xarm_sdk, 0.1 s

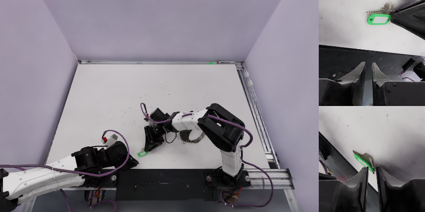R 145 68 16, -23 63 -74, 24 -70 -67, 12. L 64 122 64, 30 -44 -85, 53 -67 53, 13. Camera -110 11 854, 52 0 -86, 0 -100 0
right.set_servo_cartesian([145.3, 68.1, 16.4, -137.8, 0.7, 19.4])
right.set_gripper_position(109)
left.set_servo_cartesian([63.5, 121.8, 63.9, 148.2, 2.0, 37.3])
left.set_gripper_position(117)

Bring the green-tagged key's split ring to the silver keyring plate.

right.set_servo_cartesian([147.8, 68.8, 17.0, -138.1, 0.9, 19.4])
right.set_gripper_position(105)
left.set_servo_cartesian([63.6, 122.0, 64.0, 148.2, 1.9, 37.3])
left.set_gripper_position(113)
